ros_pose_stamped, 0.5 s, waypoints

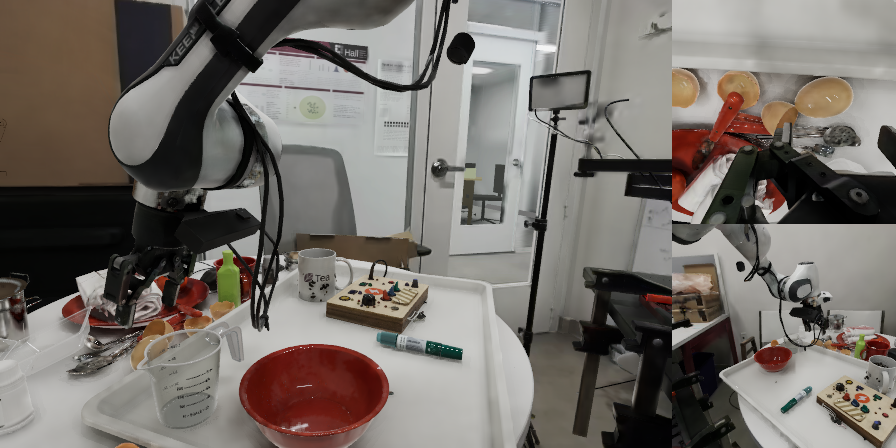R 785 136 84, 28 5 -96, -11 99 2, 73. Camera 344 485 306, 39 -90 -18, -92 -40 2
pose: {position: {x: 0.7850, y: 0.1361, z: 0.0840}, orientation: {x: -0.053, y: 0.988, z: 0.018, w: 0.141}}
gripper: {position: 0.0729}

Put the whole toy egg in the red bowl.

pose: {position: {x: 0.7868, y: 0.1356, z: 0.0449}, orientation: {x: 0.091, y: 0.985, z: 0.038, w: 0.142}}
gripper: {position: 0.0734}
